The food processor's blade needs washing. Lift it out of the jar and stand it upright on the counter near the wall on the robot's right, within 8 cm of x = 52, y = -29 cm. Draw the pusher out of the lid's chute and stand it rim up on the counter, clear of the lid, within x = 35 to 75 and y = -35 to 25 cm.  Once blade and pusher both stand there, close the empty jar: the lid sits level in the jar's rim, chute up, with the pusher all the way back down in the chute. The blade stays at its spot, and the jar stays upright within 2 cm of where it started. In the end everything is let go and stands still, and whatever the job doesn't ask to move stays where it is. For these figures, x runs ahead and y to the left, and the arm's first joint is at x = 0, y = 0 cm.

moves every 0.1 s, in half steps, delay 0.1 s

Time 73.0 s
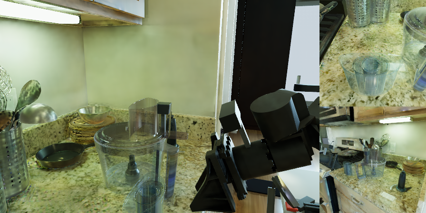C514 R510568352412539526528499596060

R496488499
R497490500
R500494500
R502496501
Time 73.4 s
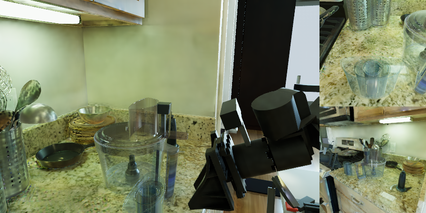C514 R510567352411538526528500596060

hold
hold
hold
hold
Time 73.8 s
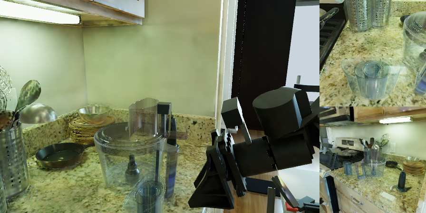C514 R510567352411537526528501596060

hold
R479510506
R463516511502498501500
R450522514
R460512508
R459500503499496507500
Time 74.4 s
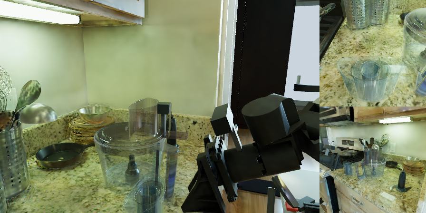C514 R506572354412539527529499596060

R459490500500494510500
R458494502498496509500
R463498504501496506500
R467500502501496506500
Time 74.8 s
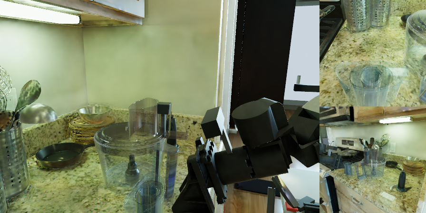C514 R502572354411536526528500596060

R469500503499496504500
R471500504
R471500504500496503500
R476498501
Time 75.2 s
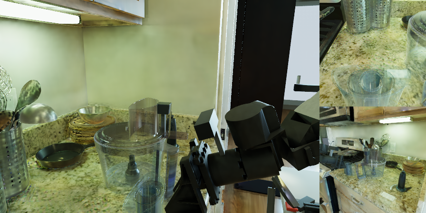C514 R499572355410535526528501596060

R482500500
R487498500
R487500500
R489500501
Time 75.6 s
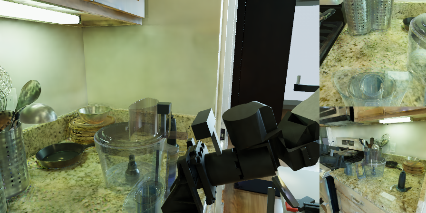C514 R498572355410534526528501596060

R489502501
R492502501
R496502499
hold
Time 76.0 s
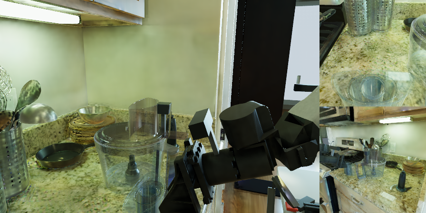C514 R497572355409534525527501596060

hold
hold
hold
hold
R500500500500500500460
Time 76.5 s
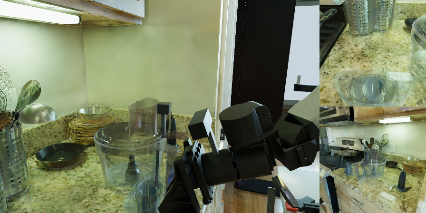C514 R496572355409534524526501596060

R500500500500500500460
R500500500500500500460
R500500500500500500476
R500500500500500500483
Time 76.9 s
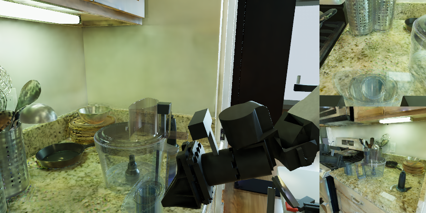C514 R496572355409534524526501597019

R500500500500500500483
R500500500500500500483
R502466501
R502434501
R500388503499500502490
R499346507497500507490
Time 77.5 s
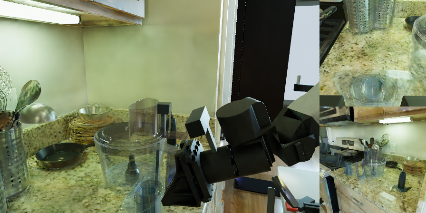C514 R497570355411539524526499597019

R495312509494500513490
R497352507495500516490
R503362505494500511490
R510376503495500503490
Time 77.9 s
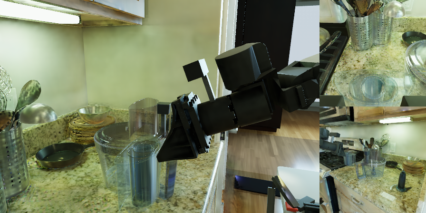C514 R494546356409534523526502597019

R511360506494500501490
R505332507491500508490
R502326507491500511490
R503340515491500508490
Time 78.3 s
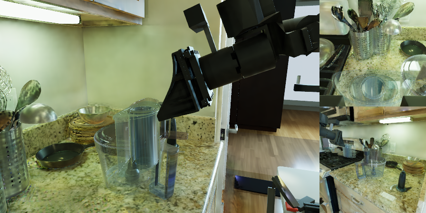C514 R494522357409534522525505597019

R508358522490500502490
R510386554490498500490
R510404583488498498490
R512440593490496500490
